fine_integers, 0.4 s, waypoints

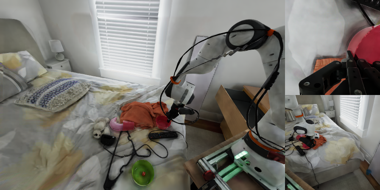R 441 171 13, 0 32 -95, 1 95 32, 2. Camera -52 661 691, 75 -37 -56, -41 -91 5
44053,17090,1337,241,30965,5151,246

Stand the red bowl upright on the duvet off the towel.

44083,17223,8564,233,30973,5130,39
